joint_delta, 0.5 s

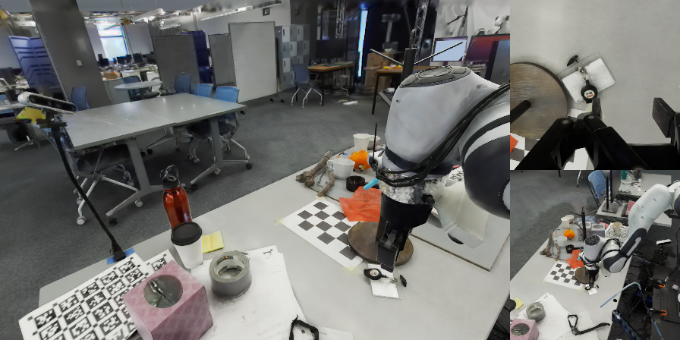R joints -2 23 8 -124 -21 147 16, 568 45 153, 4 -14 -99, -12 98 -14, 55. Camera 445 470 541, 71 -56 -44, -64 -76 -7

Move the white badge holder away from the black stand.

R494600475561465585491501
